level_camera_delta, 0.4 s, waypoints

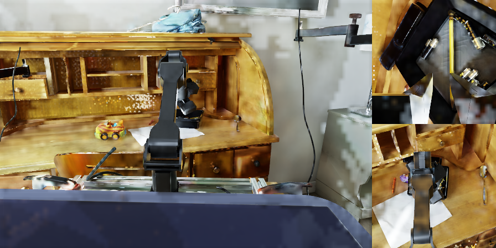R -20 285 1180, 5 79 61, 47 52 -72, 20. Camera 378, 0 30 95, 100 0 0

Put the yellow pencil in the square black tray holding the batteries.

R498476487500500500500
